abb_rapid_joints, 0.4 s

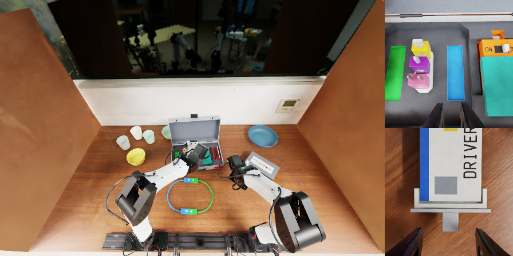R joints 15 82 43 -37 20 55, 275 -229 58, 30 -26 -92, -66 -75 0, 41. L joints -39 99 68 -23 -29 -34, 387 41 132, 69 5 -72, 8 -100 1, 15. Camera -75 20 878, 68 2 -74, 1 -100 -2
T_ROB_R: MoveAbsJ [15.5,82.3,43.4,-37.5,19.5,54.8], vmax, fine, tool0;
T_ROB_R: g_MoveTo 40.8;
T_ROB_L: MoveAbsJ [-39.5,99.0,68.1,-22.8,-28.9,-33.9], vmax, fine, tool0;
T_ROB_L: g_MoveTo 14.8;

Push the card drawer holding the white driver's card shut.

T_ROB_R: MoveAbsJ [14.2,85.4,42.0,-33.5,18.8,53.3], vmax, fine, tool0;
T_ROB_R: g_MoveTo 39.6;
T_ROB_L: g_MoveTo 14.2;
